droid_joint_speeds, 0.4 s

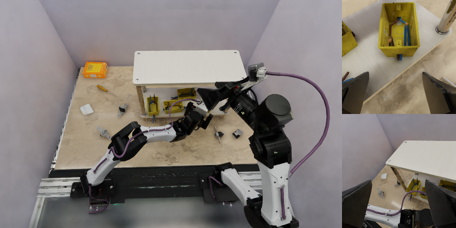R joints 10 46 88 -37 -22 22, 196 -190 514, 84 54 6, 52 -78 -35, 86. L joints -65 136 97 21 -26 -6, 340 -247 94, 76 -59 -29, -62 -78 -3, 86. Camera -166 -26 983, 50 -6 -87, -7 -100 3

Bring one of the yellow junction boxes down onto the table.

[0.00, 0.00, 0.00, 0.00, 0.00, 0.00, 0.00, 0.00, 0.01, 0.01, -0.01, -0.01, 0.00, 0.00]
